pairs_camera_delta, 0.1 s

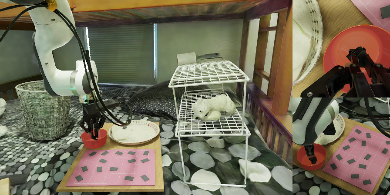R -240 176 920, 4 96 29, -76 21 -62, 17. Camera 488, -4 -95 -29

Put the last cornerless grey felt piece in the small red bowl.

position x=+0 y=-6 z=-2 rotation rx=+0.0 ry=-0.1 rz=+0.0 grip=+28
